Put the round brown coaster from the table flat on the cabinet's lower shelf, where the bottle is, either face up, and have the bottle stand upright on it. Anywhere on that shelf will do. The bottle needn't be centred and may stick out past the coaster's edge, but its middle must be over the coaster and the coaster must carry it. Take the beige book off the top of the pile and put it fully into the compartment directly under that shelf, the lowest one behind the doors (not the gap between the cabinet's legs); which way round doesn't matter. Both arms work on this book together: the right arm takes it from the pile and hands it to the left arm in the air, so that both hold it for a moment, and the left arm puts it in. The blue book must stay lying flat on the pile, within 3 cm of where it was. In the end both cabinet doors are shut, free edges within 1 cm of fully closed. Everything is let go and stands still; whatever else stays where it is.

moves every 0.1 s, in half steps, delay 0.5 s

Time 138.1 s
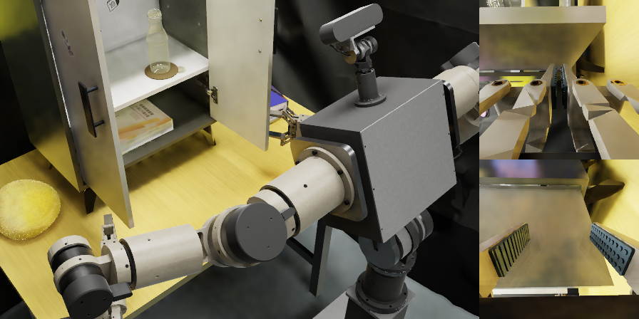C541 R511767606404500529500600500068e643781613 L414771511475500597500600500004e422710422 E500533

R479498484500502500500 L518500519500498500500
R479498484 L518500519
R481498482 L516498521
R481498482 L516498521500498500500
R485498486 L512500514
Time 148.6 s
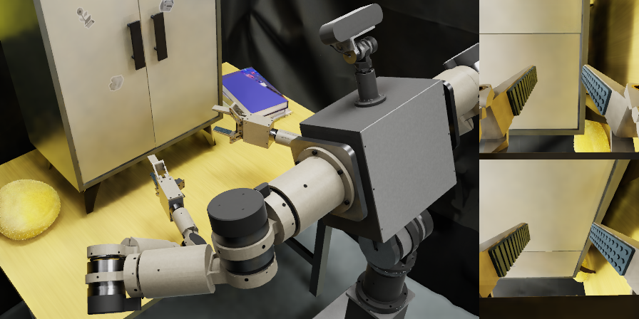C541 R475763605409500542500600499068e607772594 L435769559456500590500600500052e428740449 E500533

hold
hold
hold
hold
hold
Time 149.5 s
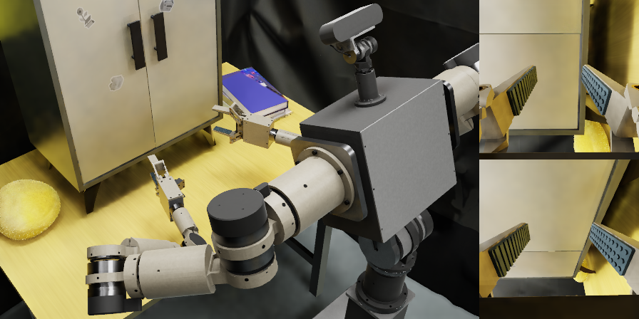C541 R475763606409500542500600499068e607772594 L435769559456500590500600500052e428740449 E500533

done
